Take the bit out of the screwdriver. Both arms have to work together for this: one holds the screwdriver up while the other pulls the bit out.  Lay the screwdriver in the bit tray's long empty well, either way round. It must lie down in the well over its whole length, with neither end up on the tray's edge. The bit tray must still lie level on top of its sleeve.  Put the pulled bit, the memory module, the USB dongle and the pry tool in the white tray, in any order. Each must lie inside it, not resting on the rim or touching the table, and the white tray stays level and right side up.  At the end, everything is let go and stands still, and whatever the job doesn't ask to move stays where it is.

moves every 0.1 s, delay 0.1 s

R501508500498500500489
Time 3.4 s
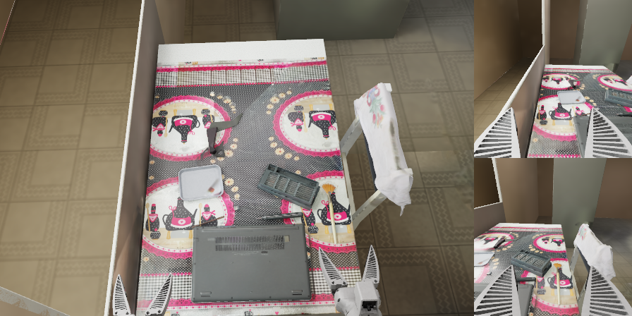C560 R559768333498533594600496504119e543720171 L430768320505540591600493498119e449700162

R502517499496501500489
R504531499492502501484
R505542499489502501490
R506548499488503501477
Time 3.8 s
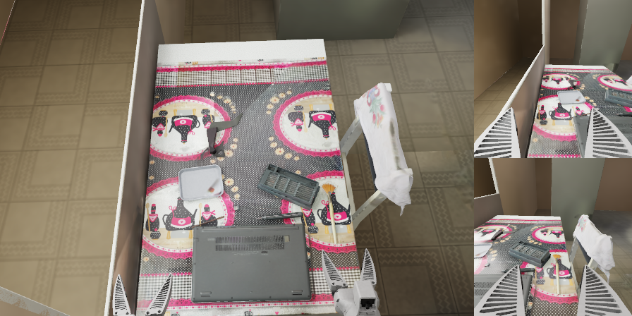C560 R560778332499541591600497503099e543724173 L430768320505540591600493498119e449700162

R507550500488503501483
R506551500487503502470
R507550501487503502478
R507547501489503501479
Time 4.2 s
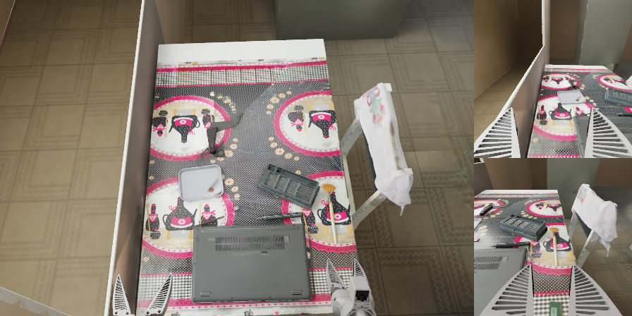C560 R562799331501558582600499499058e543736181 L430768320505540591600493498119e449700162

R507545501489503501491
R505534501491502501490
R503522503495501501495
R503511502
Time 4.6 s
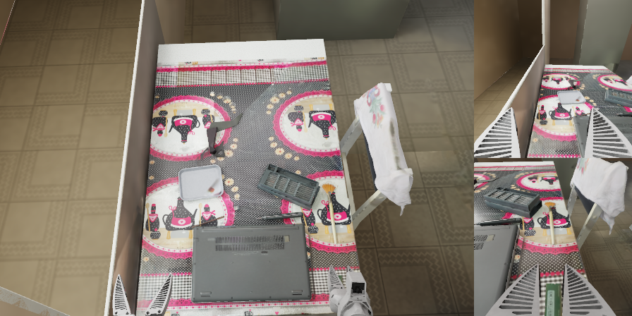C560 R564815331503568573600500496038e544746190 L430768320505540591600493498119e449700162

R502504500
hold
hold
hold
R502504502499501500479
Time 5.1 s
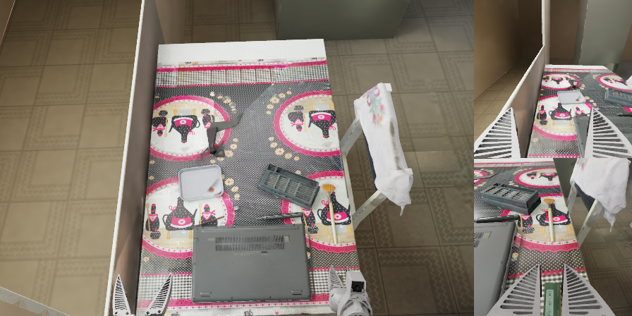C560 R565817331503569572600500496036e544747191 L430768320505540591600493498119e449700162

R502508503499502500479
R502512503500501500492
R499514503
R498512502
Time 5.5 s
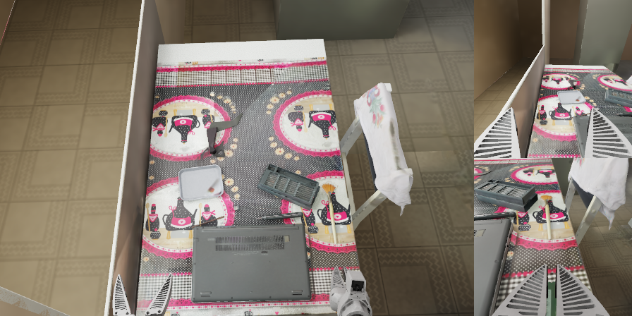C560 R566821332504570571600500494014e543748192 L430768320505540591600493498119e449700162

R497509501
R498505501
R499504500
R499503499
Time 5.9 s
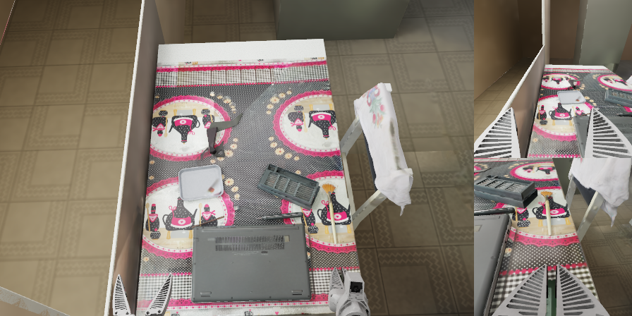C560 R566824332504570572600501494014e543748192 L430768320505540591600493498119e449700162

R498503498
R498503497
R498503496
R498503493499499499500
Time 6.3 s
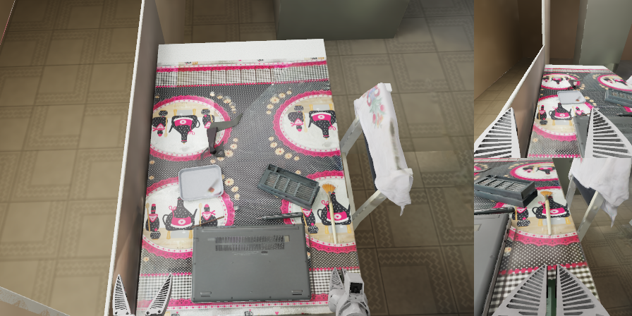C560 R566825332504569572600501494014e543748192 L430768320505540591600493498119e449700162

R498503489499497499500
R497503486499496500500
R499503484499496500500
R499503483499496500500
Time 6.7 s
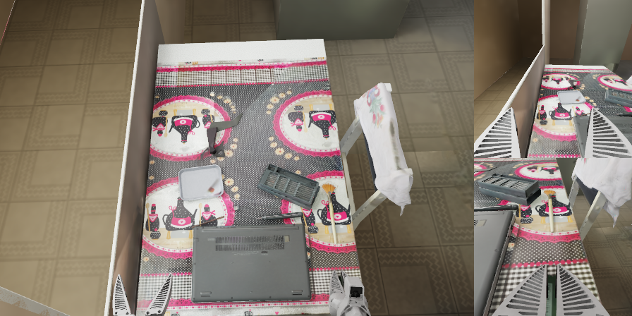C560 R565824329502569572600500498014e545746189 L430768320505540591600493498119e449700162

R499504483499496500500
R499503483499497500500
R499503483499497500500
R500503483
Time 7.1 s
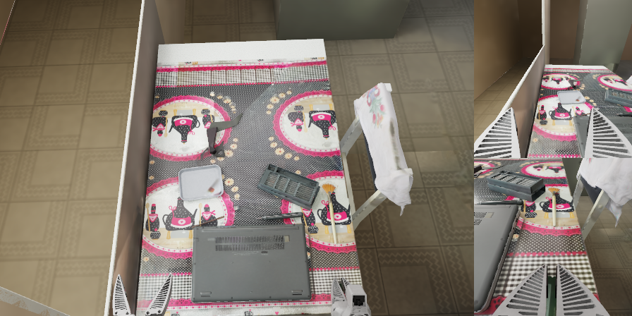C560 R565825323498569572600500503014e548741184 L430768320505540591600493498119e449700162

R500503483499498500500
R500503483
R499503483
R500503484
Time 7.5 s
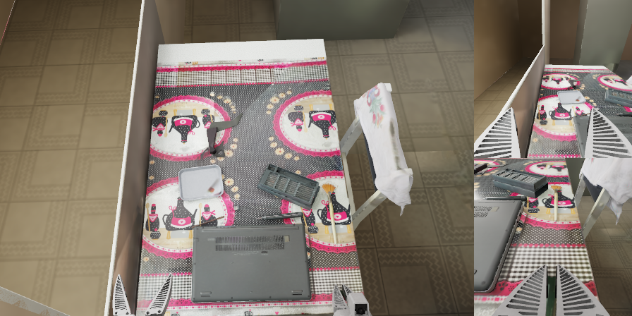C560 R565825318497569572600500505014e548737180 L430768320505540591600493498119e449700162

R500503484
R500503489
R500503494
R500503496
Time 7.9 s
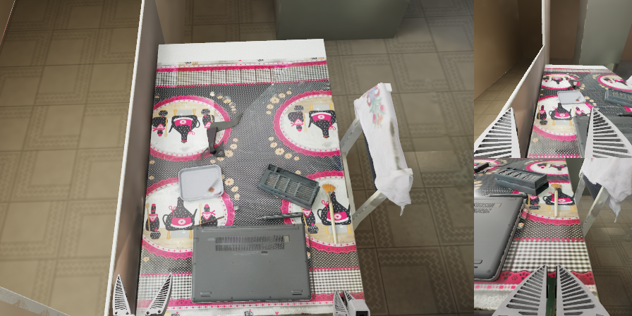C560 R565825315496569572600500505014e548733177 L430768320505540591600493498119e449700162

R500503496
R500503496
R500503497
R500503497
R500503497
R500503497
R500503497
R500503497
R500503497
R500503497
R500503496
R500503495
R500499497
R500495499
R500489496499500500524
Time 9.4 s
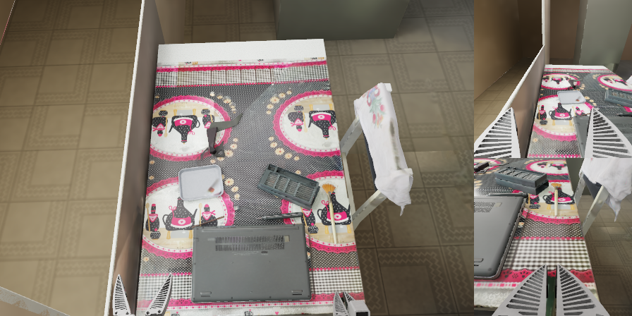C560 R565825314496570572600500505014e547732177 L430768320505540591600493498119e449700162

R499484495500501500524
R495490480501506500513
R492498466501510500500
R492502457500511500500
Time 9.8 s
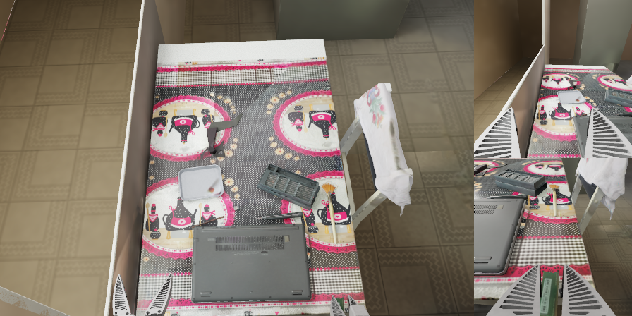C560 R563821306501569572600500498037e543723173 L430768320505540591600493498119e449700162

R494502456500511500500
R496501466500509500500
R497501475500506499500e501474492
R498499489500503499500e508488494
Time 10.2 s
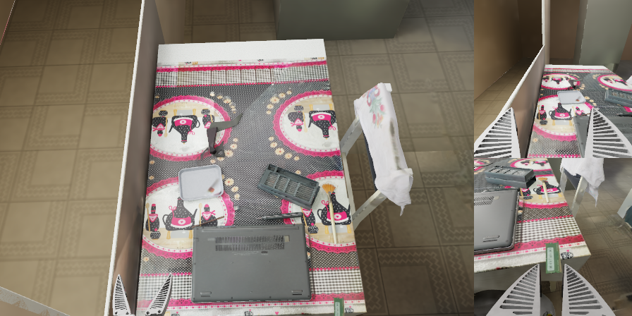C560 R561822293510570571599500486037e535709168 L430768320505540591600493498119e449700162

R497498498
R498497503
R498497503
R498497502
R498498502
R499498502
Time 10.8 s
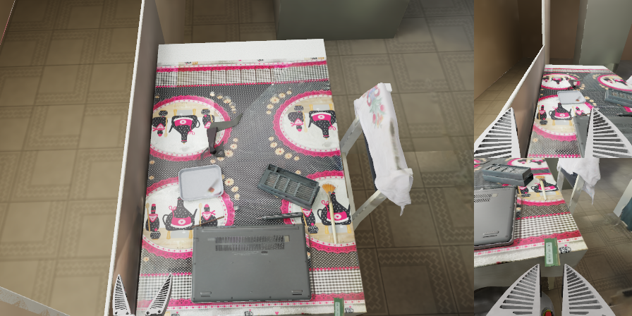C560 R561822291511570570599500485037e537706167 L430768320505540591600493498119e449700162

R500498502
R500498502
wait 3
R501504504500499500500
R502507508501497500500
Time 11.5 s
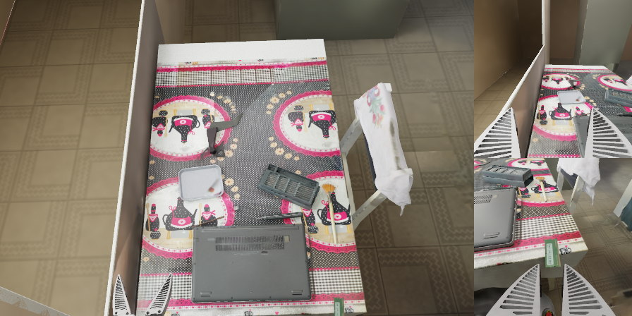C560 R561822292511570571599500485037e537706167 L430768320505540591600493498119e449700162

R504510510500496500500
R504511511500496500500
R503509509500497500500e512515502
R503506506e510510501
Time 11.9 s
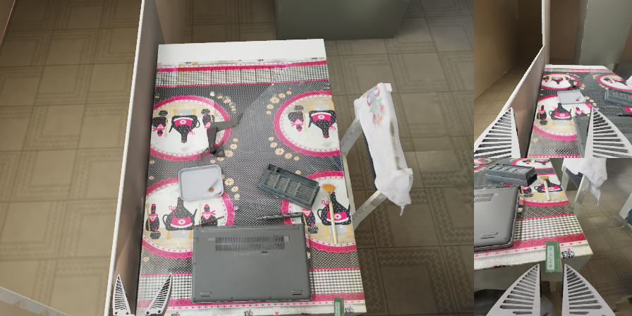C560 R561825295507569572599501489037e540712168 L430768320505540591600493498119e449700162

R504505503500498499500
R504504502
R503503502
R503502502
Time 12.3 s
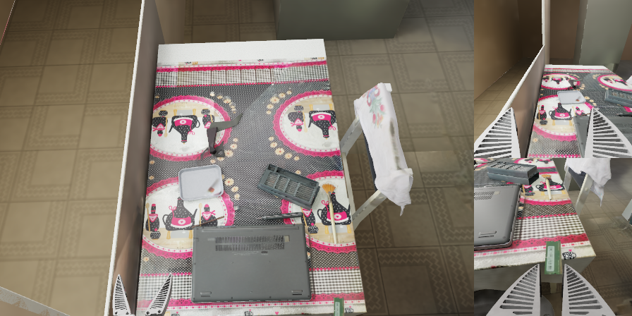C560 R561827297506569572600501491037e543714169 L430768320505540591600493498119e449700162

R503503502
R503503502
R503502500499499500495
R502502499499499500495
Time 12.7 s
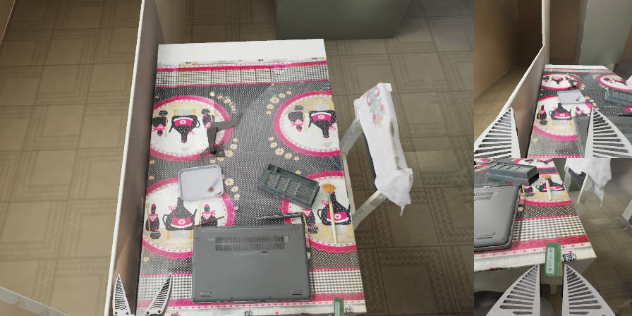C560 R561827298506569572600501491036e543715169 L430768320505540591600493498119e449700162

R502501500500499500494
R502501500500500500494
R502500501500500499494
R501500500500500499494
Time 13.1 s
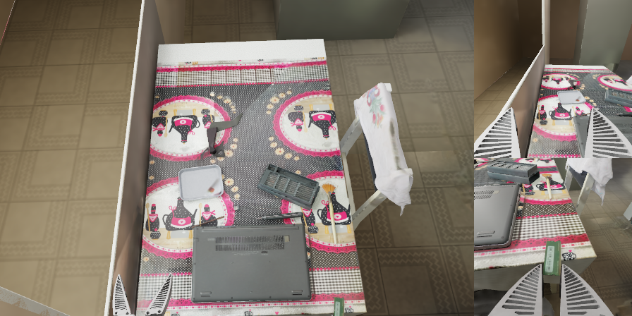C560 R562828297505569572600501492029e543716169 L430768320505540591600493498119e449700162

R501500500500500500495
R500500500500500500495
R500497502500500500507
R501494504
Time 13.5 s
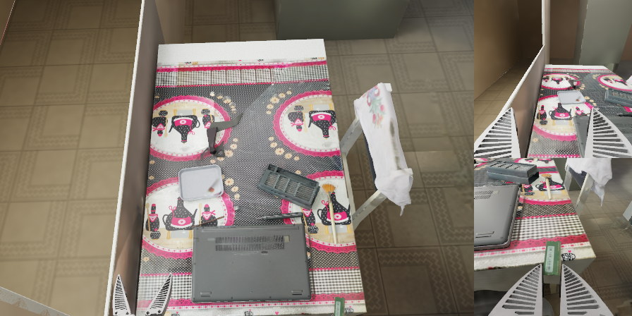C560 R562827298505569572600501492029e543716169 L430768320505540591600493498119e449700162

R502485510
R503479515
R503476518
R503476517
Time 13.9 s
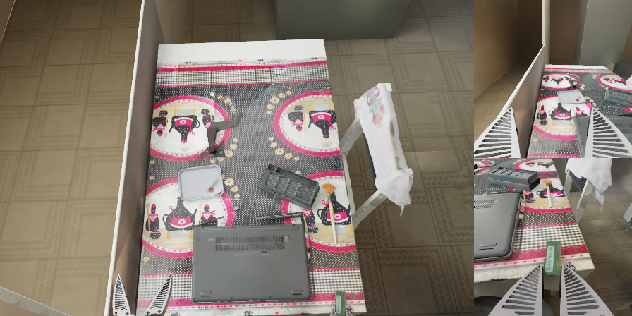C560 R562821302505569572600501492029e543716169 L430768320505540591600493498119e449700162

R503485511
R502495504
hold
hold
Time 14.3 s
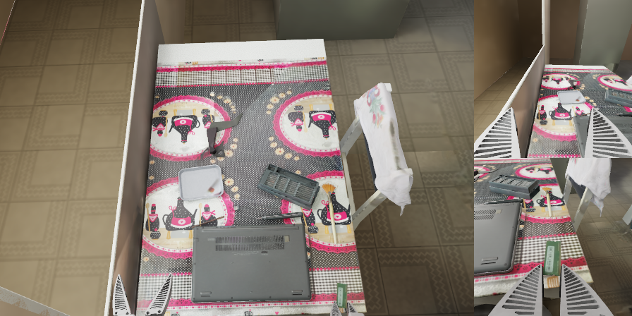C560 R563816305505569572600500492029e544718170 L430768320505540591600493498119e449700162

hold
R495494506500499500500
R490488511500497500500
R477481524500494500500
R467478532500492500500
R463478540501491500500
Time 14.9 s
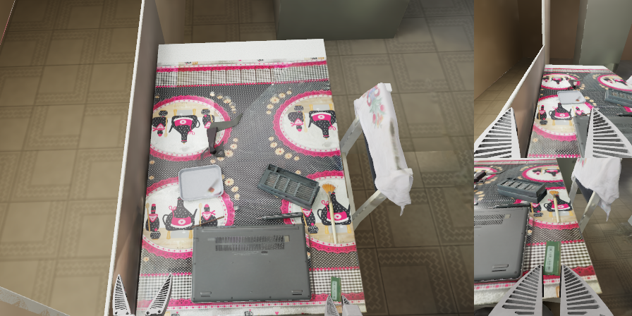C560 R557812311501570571600501497029e546724173 L430768320505540591600493498119e449700162

R462482544501491500500
R461487547502490499500
R461489548502490499500
R461494547501490499500
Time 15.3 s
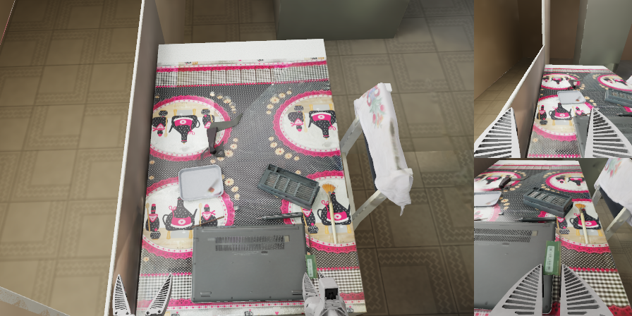C560 R540807326492570571599501511029e549743186 L430768320505540591600493498119e449700162

R461495548502490499500
R462495548502490499500
R462496547501491499500
R459497547501490500500
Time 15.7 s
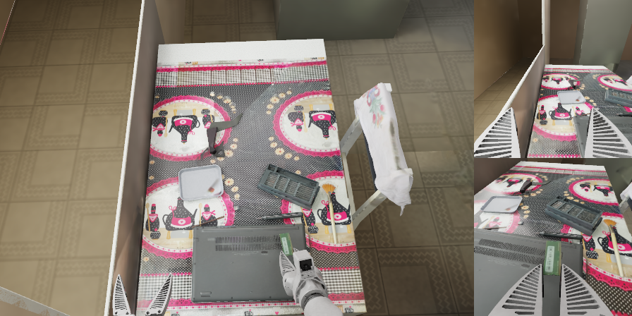C560 R524806343482570569597500524029e550760210 L430768320505540591600493498119e449700162

R458498546501490500500
R460499546500490499500
R462499546499490498500e528510580
R465501549500490497500e520504577
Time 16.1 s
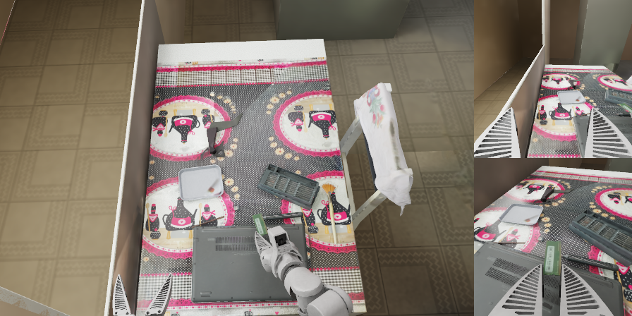C560 R506807358471569566593502538029e553767234 L430768320505540591600493498119e449700162

R464501552501490498500e511498570
R462500551502490499500
R461501548502490500500
R462502547501490500500
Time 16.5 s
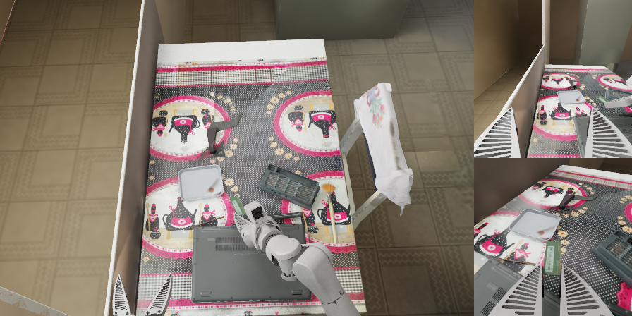C560 R489809375463570561586501551029e558766260 L430768320505540591600493498119e449700162

R464503548502491499500
R465503548502491499500
R464504546502491500500e494476551
R474509538502494500500e494480537
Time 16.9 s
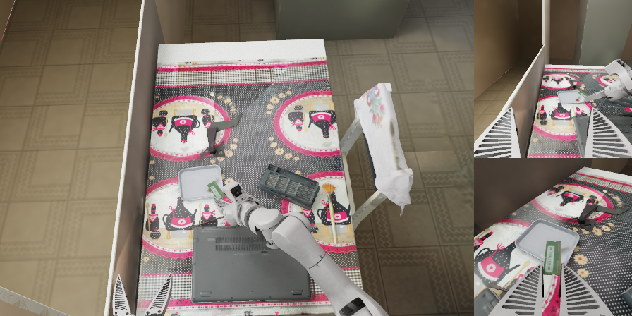C560 R473814390455570555578501563029e556760279 L430768320505540591600493498119e449700162

R482515529501496500500
R489519517
R494517510
R496512504
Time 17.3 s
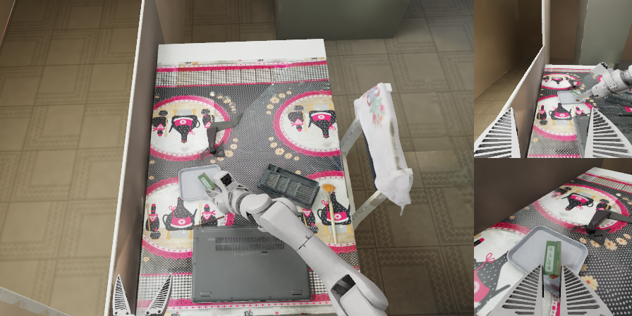C560 R467820400452570553575501566029e553755289 L430768320505540591600493498119e449700162

R497506501
R498502500501500500514
R499501499501500500508
R499502498
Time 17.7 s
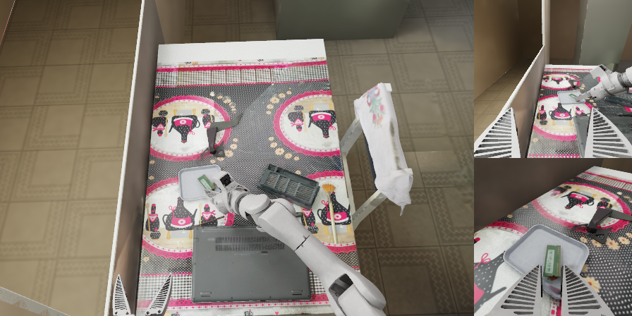C560 R466822401452569554575501566036e553755289 L430768320505540591600493498119e449700162

R500502499
R500502499
R500502499
R500502499
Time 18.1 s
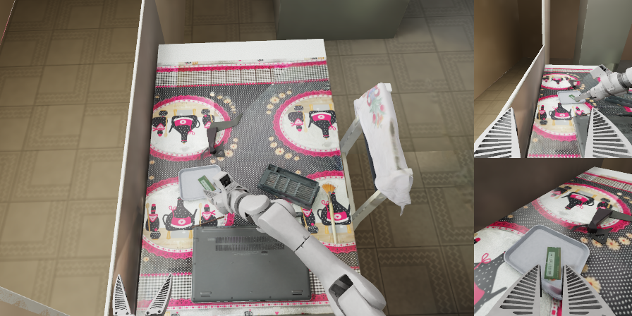C560 R466822401452569554575500566036e553755289 L430768320505540591600493498119e449700162

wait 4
R503492497500499499500
R507484494
R519482489497494496495
R530485485495489492495
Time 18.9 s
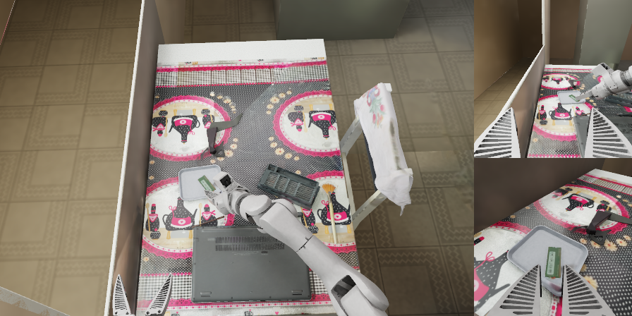C560 R468819398452570552573499568035e556754290 L430768320505540591600493498119e449700162

R536488488496486489500
R537492489496485489500
R539493492496486489500
R541492496497486488500
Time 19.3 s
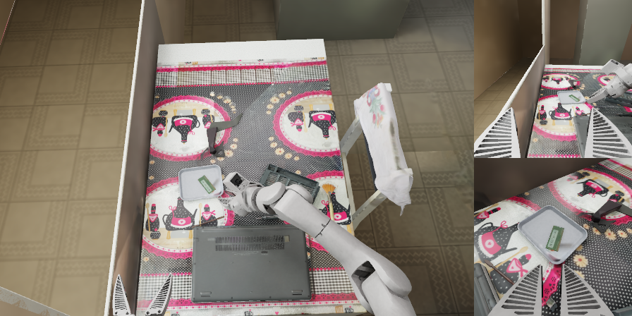C560 R481818390453580537557496582031e568746297 L430768320505540591600493498119e449700162

R540491495497485488500
R539489497497486489500
R538488498497486489495
R537489497497486489495
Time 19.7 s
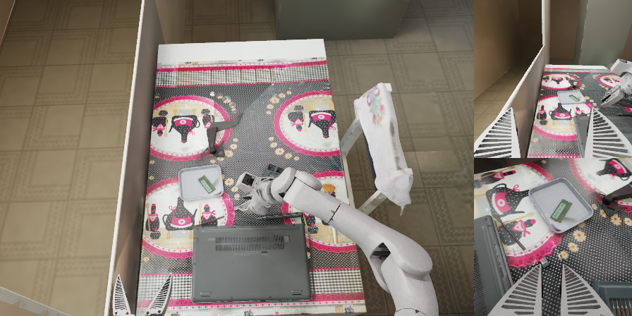C560 R497818384461590521536494593030e578734305 L430768320505540591600493498119e449700162

R536488498498486490500
R535488497497485490500
R535489495497485490500
R533489496497485490500
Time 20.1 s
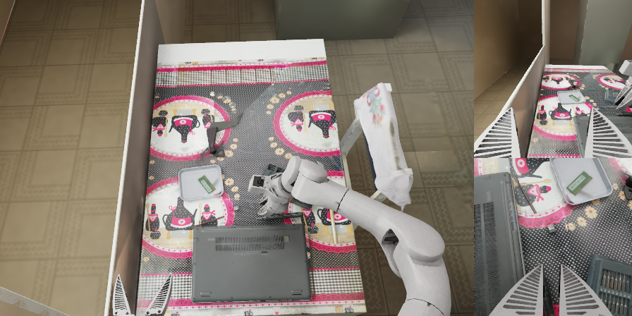C560 R512818379473596508514496599026e583723310 L430768320505540591600493498119e449700162

R532491495497486490500
R530491495497487490500
R521492497498490493500
R514492499499492495500
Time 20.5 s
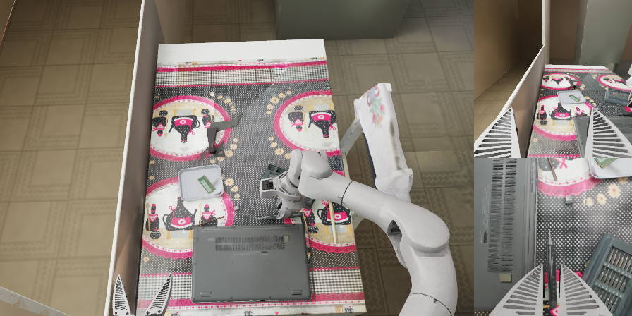C560 R526817375487599498494501600026e585715313 L430768320505540591600493498119e449700162

R507495500500496498500
R501496502
R499497502
R498497502
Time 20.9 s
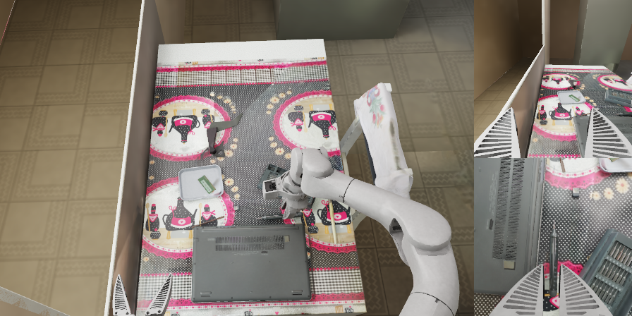C560 R530816374490599497489502599026e586713313 L430768320505540591600493498119e449700162

R498497502
R498497502
R499497502
R499498501
hold
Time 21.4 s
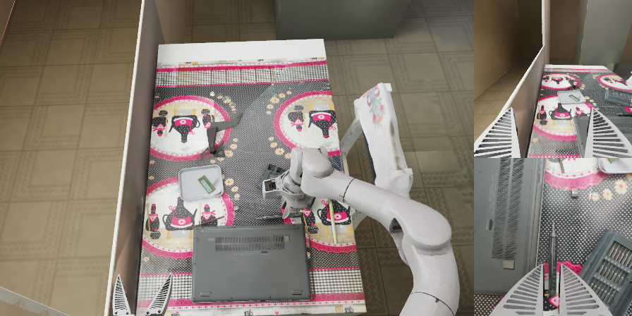C560 R529815375490599497489502599026e586713313 L430768320505540591600493498119e449700162

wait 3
R500507500
R499514501499501500500
R499520499
R499521498499502500500
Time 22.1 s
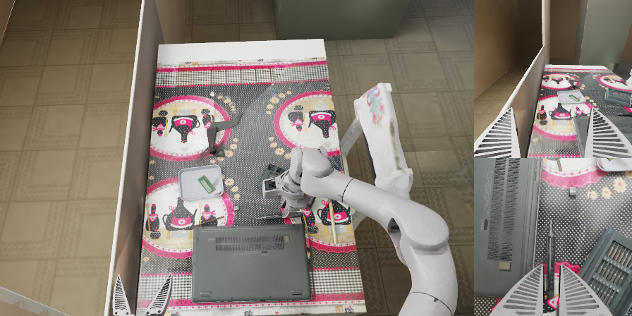C560 R529818376490599498490501599026e585714313 L430768320505540591600493498119e449700162

R499518497
R499515497e496502502
R499510497e497498502
R501506499
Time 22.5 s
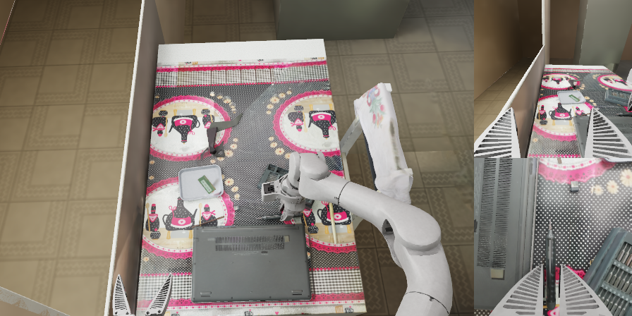C560 R529824375489599497492502600026e583716313 L430768320505540591600493498119e449700162

R501504499
R501505497
R501506496
R502506496
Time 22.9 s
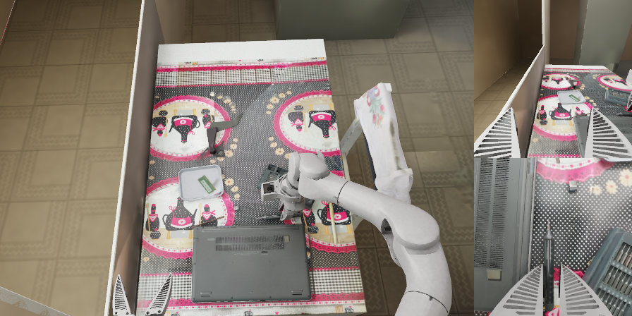C560 R528824376489599498492501600026e583716314 L430768320505540591600493498119e449700162

R502506495499500499494
R502506495499500499494
R502505495499500499488
R503505496499500499490
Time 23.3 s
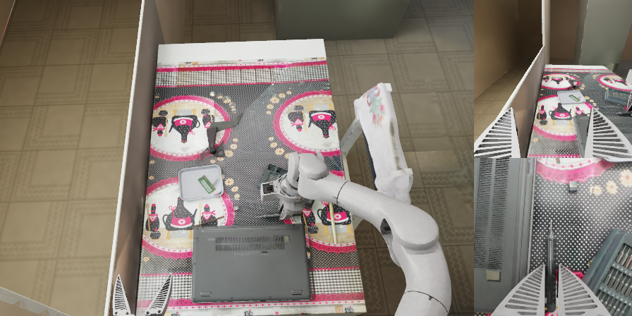C560 R528824376489599498492501600017e582716314 L430768320505540591600493498119e449700162

R503505496499500499492
R502504496499500499495
R502504496499500499495
R503496496499500499504
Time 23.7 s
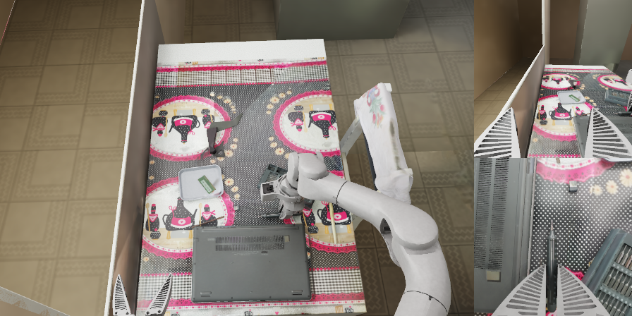C560 R528824376489599498492501600015e582716314 L430768320505540591600493498119e449700162

R503487496
R503476498
R503470499
R503480500
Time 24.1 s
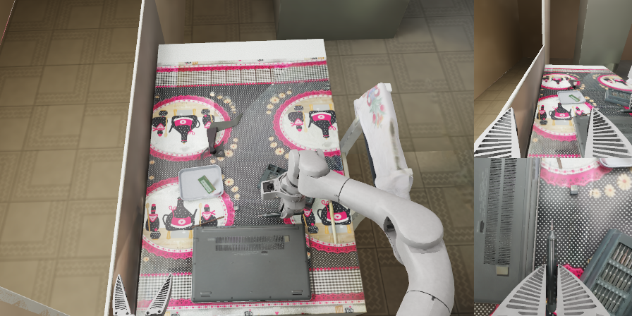C560 R529818375490599497491502600015e584713314 L430768320505540591600493498119e449700162

R502492501e503491501
hold
hold
hold
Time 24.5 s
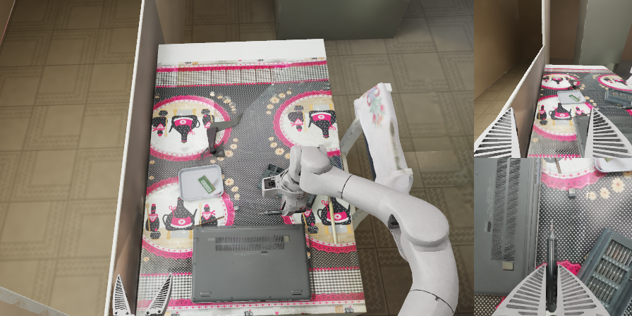C560 R529815375490599497492502600015e585710315 L430768320505540591600493498119e449700163

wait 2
R496499501501497501500 L504502504500501500491
R492497502502494501500 L508505508499502500491
R487494505503488502500 L515509515498503501490e471523503
R482492508504484502500 L519510521498504501495e462532506
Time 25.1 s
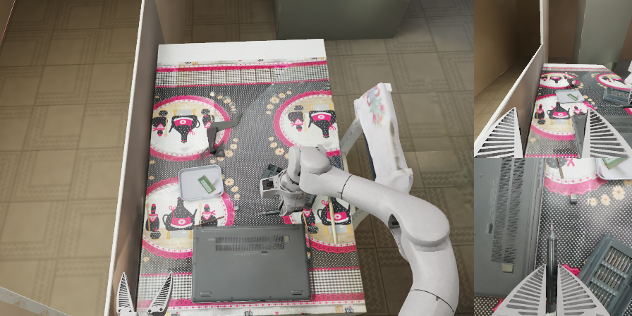C560 R527814376489599498485501599015e585709315 L431769322506542591600493497108e447704163

R479490508505482502500 L528513526498507501485
R478490508505481502500 L528514529499506501488
R477490508505481502500 L527514531499506501484
R477490509505481502500e494490506 L527516531498506501490e483553529
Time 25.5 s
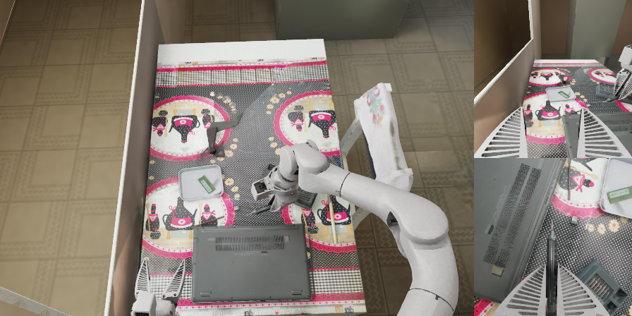C560 R518811379485599501461493592015e584707316 L442775332512545589599493490088e437720168

R477490508505481503500e493489506 L528515531498506501483e484551533
R475487511505481503500 L527515531498506502489
R476488510505481503500 L526515532498506502477
R477490509505480502500 L526515532498506502483
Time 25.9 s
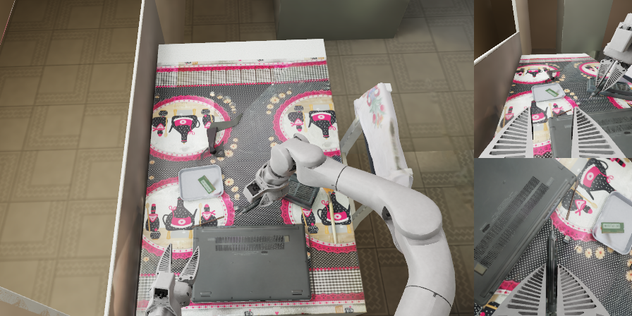C560 R509807382480598503439486578015e581705318 L453783344519548585598493482062e432739181

R477490509505481502500 L527515531498506501482
R475489509505481503500 L527515531498506501490
R474488510506481503500 L527515531498506502483
R474488510506481503500 L527515531498506502489
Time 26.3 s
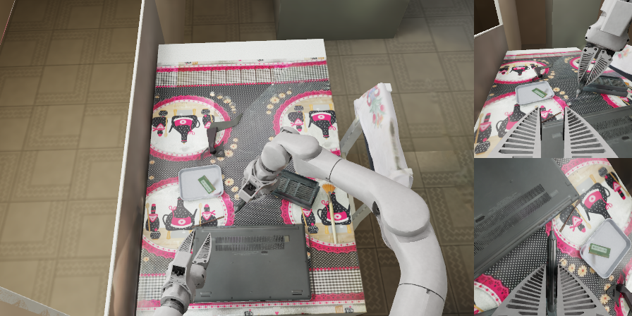C560 R500804386476597503421479557015e575704320 L465790356526552582596493474034e431753197

R475489509505481503500 L524514528498506501484
R476489508505482503500 L521513525498505501489
R481493505503487502500 L515509519499504501495
R485495503502490502500 L510506514
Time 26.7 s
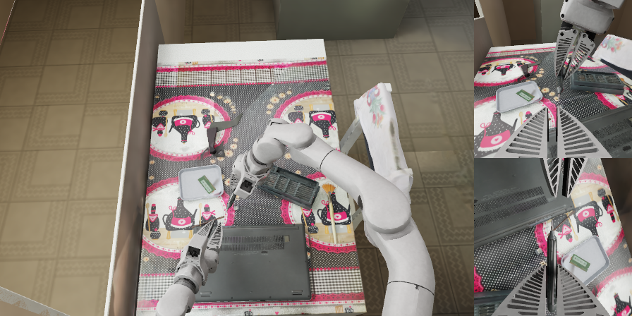C560 R491799390472596503410472534015e567704322 L474796366531555578594493467013e430762212

R492498502501495501500 L505503507
R496500500 L501501503
hold
hold
